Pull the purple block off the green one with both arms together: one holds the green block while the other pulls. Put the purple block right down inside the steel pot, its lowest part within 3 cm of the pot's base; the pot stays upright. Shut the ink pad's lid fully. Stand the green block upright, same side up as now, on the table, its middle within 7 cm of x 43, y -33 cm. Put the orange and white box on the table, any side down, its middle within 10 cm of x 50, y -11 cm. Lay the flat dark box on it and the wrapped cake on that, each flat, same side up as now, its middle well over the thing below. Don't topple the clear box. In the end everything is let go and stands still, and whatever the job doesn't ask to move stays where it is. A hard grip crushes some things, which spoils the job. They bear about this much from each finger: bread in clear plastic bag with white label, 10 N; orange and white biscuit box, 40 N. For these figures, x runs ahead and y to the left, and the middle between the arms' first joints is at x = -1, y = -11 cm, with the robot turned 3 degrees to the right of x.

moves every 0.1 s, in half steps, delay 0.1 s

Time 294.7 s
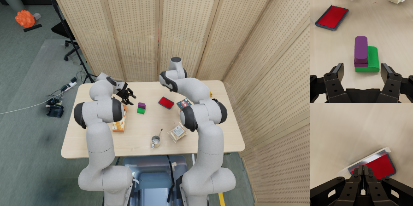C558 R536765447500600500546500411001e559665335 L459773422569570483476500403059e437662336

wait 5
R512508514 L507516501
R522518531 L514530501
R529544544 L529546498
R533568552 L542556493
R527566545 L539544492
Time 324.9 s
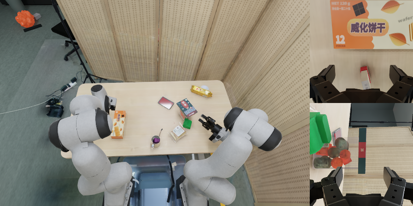C558 R589767384428500569501400500063e603654314 L413776393500600500500500400085e434639306

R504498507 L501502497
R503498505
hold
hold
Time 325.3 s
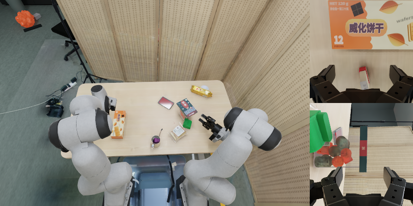C558 R589767385428500569500400501063e603655314 L413776392500600499500499400085e434639305

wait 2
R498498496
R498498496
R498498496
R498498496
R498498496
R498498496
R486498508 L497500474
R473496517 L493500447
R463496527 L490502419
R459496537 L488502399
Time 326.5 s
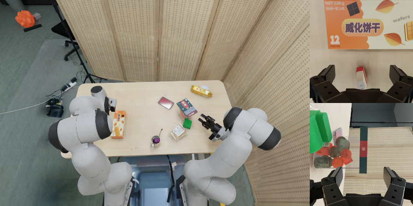C558 R588767386427500569500400501063e602655315 L412777389500600499500499400085e434638304

R460494538 L487500393
R461494537 L495526416
R464494538 L503554443
R474492532 L506560469
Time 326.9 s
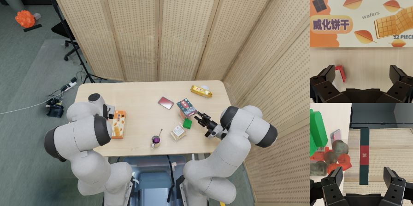C558 R581767391427500568500400501063e599655317 L411779376500600499500499400085e435636297

R488492523 L505580488
R499492514 L503594501
R506492511 L499582507
R509492509 L522566511
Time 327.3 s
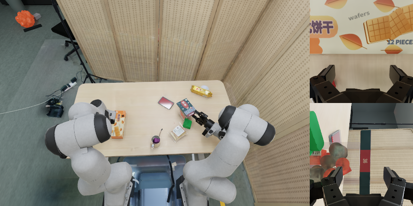C558 R577767394427500568500400501063e598655318 L413787372499600501500501400085e434637301

R509490509 L543546515
R506492506 L569526530
R505492504 L589514542
R503492501 L574512539
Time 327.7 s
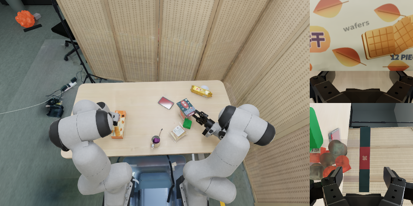C558 R578767395428500569500400501063e598655318 L418793372500600500499500400085e434639307

R500494500502500499460 L577512540
R499496498500500500460 L577514540
R499500498500500500460 L560516533
R498502496500500500460 L569518537
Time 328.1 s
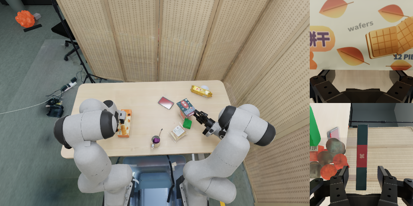C558 R578766395428500569500400500038e598654317 L429792376500600501499501400085e437640308

R498502496500500500470 L576518538
R498500496501500502480 L562518534
R498500496501500502483 L572518536
R498500496501500502483 L578518537
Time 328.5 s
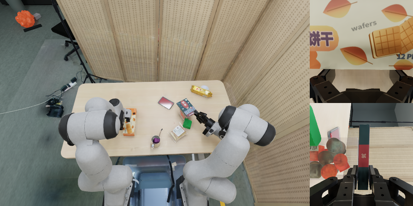C558 R579766395428501569500400501017e598654317 L439792380500600502499502400085e440640309

R498500496501500502483 L563518531
L572518536
L578518537
L563518531
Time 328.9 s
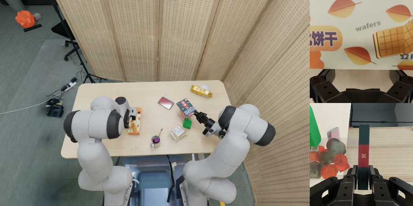C558 R578766395428501569500400501017e598654317 L449792384501600502500502400085e444641311

R501484497 L563520531
R501470497 L563520531
R495444498 L563520531
R490420499502498499490 L566518532
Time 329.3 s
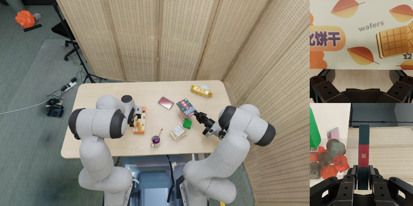C558 R578766395428500569500400501017e597653317 L459792387501600502500502400085e447642313

R460424497502490499490 L560518531
R432440492500484500490 L555518529
R415464490499478498490 L547518527
R401486486498474496490 L526512522
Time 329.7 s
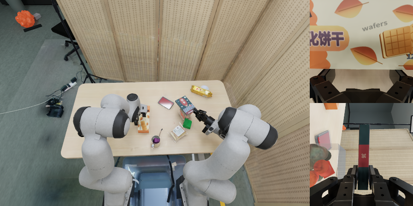C558 R573757395426498567502400499017e594649313 L467792390501600502499502400085e449644315

R396496486497472495490 L511502519
R401498486497472495490 L499496514
R403496485499470494490 L493468513
R403494485500470496490 L491440509
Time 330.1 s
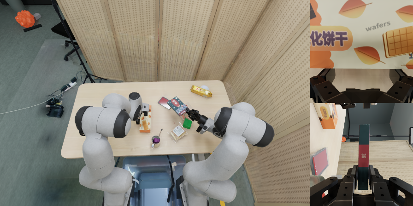C558 R559757394419498559502400500017e590648313 L469791392501600501499501400085e450644315

R408494487500472496490 L488420507
R408494487499472494490 L473406506
R406496488501470493490 L462402505
R407496489501470493490 L454408503
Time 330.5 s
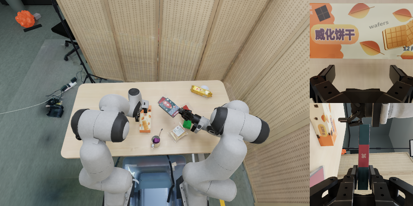C558 R545756392413498549503400500017e586648315 L468781393500600501500501400085e449641309

R408494491502470495490 L436432504
R410494495502470495490 L420454503
R409496497502470495490 L407474506
R436498501500476496490 L428490501
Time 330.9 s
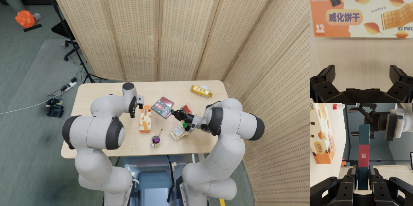C558 R531756390408498539502400500017e582648316 L459770395500600502499502400085e446637301

R463500504500482496490 L426494502
R488502507500488496490 L425492505
R502504508500492496490 L414486506
R504504507500492496490 L432486505
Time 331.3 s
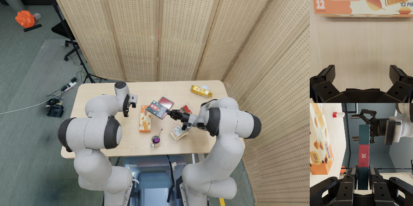C558 R524755389406498534502400500017e580648317 L448769396499600502499502400085e444636300

R504504507500492496490 L427482508
R502502508501494497490 L424482512
R501504506 L420482512
R499504503 L432486510
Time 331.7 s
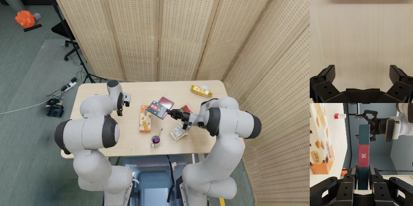C558 R525755390405500531500400500017e580648317 L437767397499600502499502400085e441636300

R496506500 L439488509
R495506498 L448490508
R497506499 L455492509
R498506501 L457492510
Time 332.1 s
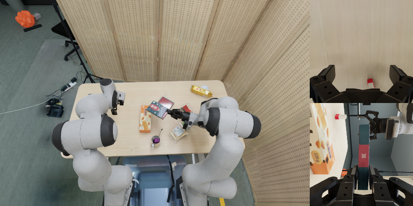C558 R524755390405500530500400500017e580648317 L428765398499600502499502400085e440636300

L464496509
L468498508
L472500507
L473500506
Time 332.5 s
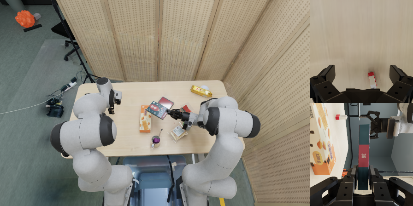C558 R524756390405500530500400501017e580648318 L423763399499600502499502400085e439636300

R500496500 L473502508
R500496500 L473502508
L479504507
L483506507
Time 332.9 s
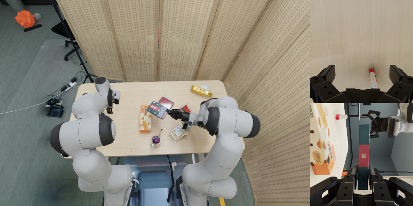C558 R524756390405500530500400500017e580648318 L420762399499600502499502400085e438636299

L488506507
L489508506
L491508505
L491508505
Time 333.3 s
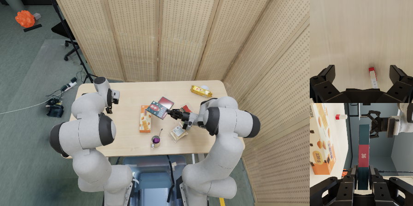C558 R524756390405500530500400500017e580648318 L420762399499600502499502400085e438636300

L492508507
L495508507
L499508507
L503504505
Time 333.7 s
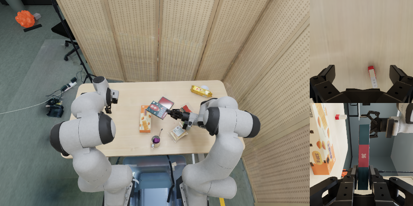C558 R524756390405500530500400500017e580648318 L418763399500600500500500400085e438637301

L504502503
L504498500
L501496497
L500496496
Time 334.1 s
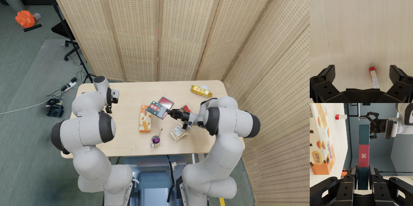C558 R524756390405500530500400500017e580648318 L419764400500600500500500400085e437637302

L498496496
L500496496
L501496497
L501496497
L501496497
L501496497
R473498501497500495490 L501496497
R445500503496500489490 L501496497
R415502503494500485490 L503496496
R394504502493500479490 L503498496
R387502498492498477490 L503500496
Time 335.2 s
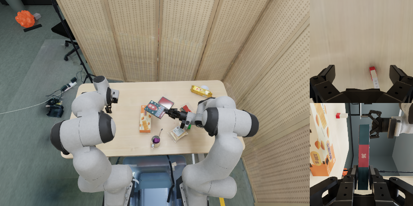C558 R518757392405502531498400500017e577648318 L418763400500600500500500400085e437637302

R414498493492498482490 L503502496
R430516493490500482490 L501502497
R441534496490502482490 L501502497
R447548499490504485490
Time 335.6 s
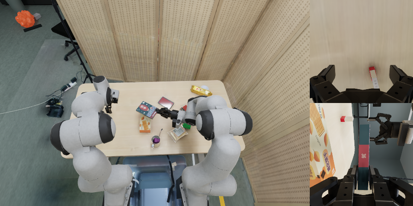C558 R504758392405511529489401501017e571646316 L418763400500600500500500400085e437637302

R461568499491502489490
R472588499493500492490
R486590503495500496490
R492588511
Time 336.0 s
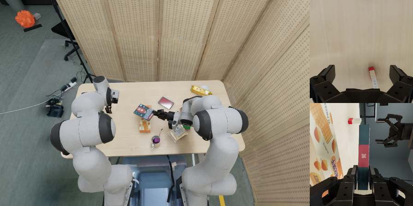C558 R499764390406516529484401504017e568647318 L419763399500600500500500400085e437637302

R495582516
R495560519
R495540516
R494524515500502500527
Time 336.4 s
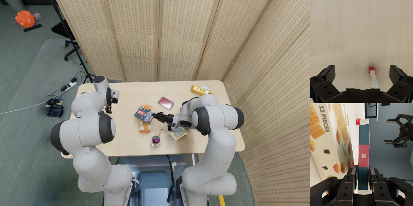C558 R499773390406517529484401506017e569653325 L419763399500600500500500400085e437637301

R493516513500502500527
R495512512502502499527
R494514510501500497517
R494514506499500498505
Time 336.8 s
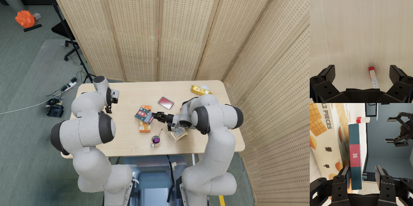C558 R499774391406517530484401505041e569654326 L419763399500600500500500400085e437637301

R495516503
R496514502
R498512501
R501506502
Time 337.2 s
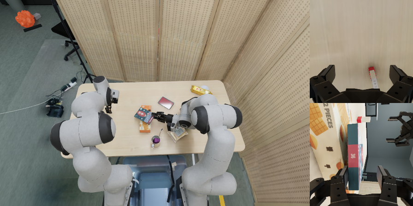C558 R498775392406517530484401506044e569655327 L419763399500600500500500400085e437637301

hold
hold
hold
hold
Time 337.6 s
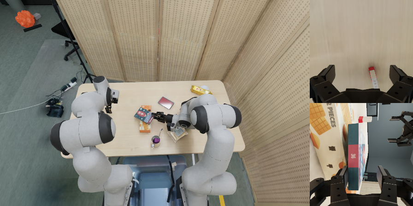C558 R498776392406517530484402506044e569655327 L419763400500600500500500400085e437637301

R501496497
R518492492
R536490487
R563482477
R584474465
R574468459
R565424457
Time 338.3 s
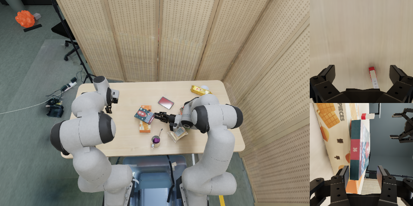C558 R505777393407519532482402506044e570654326 L419763400500600500500500400085e437637301

R552382458501494502500
R542376452509480495500
R539382446516468487500
R535414444520460482509
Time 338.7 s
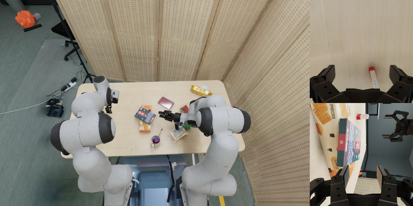C558 R512767391406518529481402501044e572649319 L419763400500600500500500400085e437637301

R535446444522458481509
R532472446522458481508
R532490450523456480500
R531498458526454481500
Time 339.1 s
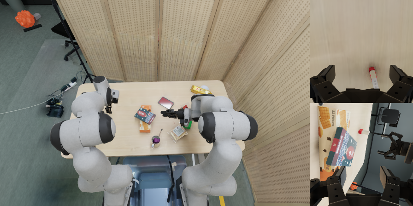C558 R516759386404526513472405484053e572643311 L419763400500600500500500400085e437637301

R532500462528454480500
R533500464528454480507
R533500466528454480507
R533502464528454480506
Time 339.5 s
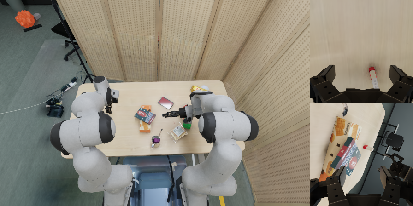C558 R520760383407536498467412464056e572642311 L419763400500600500500500400085e437637301

R534504463528454480500
R534504463529454477500
R534504463528454476500
R533504464529454475507
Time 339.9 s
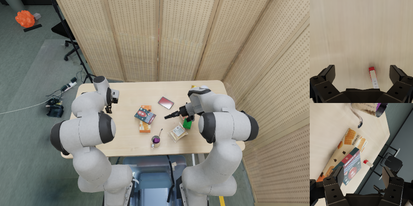C558 R523761380412545484469422445060e572642310 L419763400500600500500500400085e437637301

R533504464529454475507
R533506466531454474506
R535506465530454472500
R537506464530456472500
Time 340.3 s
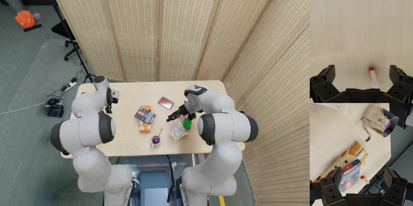C558 R526763377422558475476435428066e571641308 L419763400500600500500500400085e437637301

R537506464530456472500
R539506463531456474507
R540506460528454473507
R539508455528454473506
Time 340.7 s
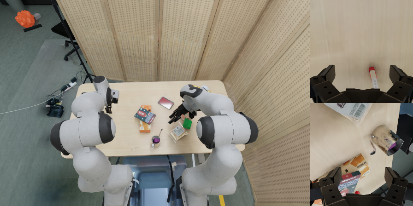C558 R530764376436570470486450415070e569639305 L419763400500600500500500400085e437637301

R540508453530456472500
R540508453530456472500
R541508450530456472500
R542506452530454472507
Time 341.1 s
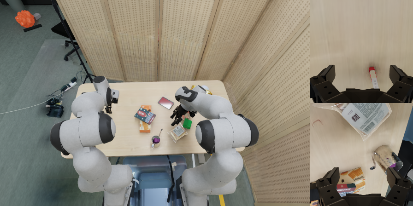C558 R533766374451581469500464407073e567638301 L419763400500600500500500400085e437637301

R542506452531454474507
R543506453531454474506
R543506453533456473500
R546508454532456471500
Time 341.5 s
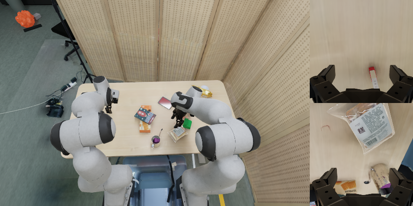C558 R537767371466590474517478404080e565635295 L419763400500600500500500400085e437637301

R546508454532456471500
R545510453530456472505
R544510455530456472505
R544516455531454474505
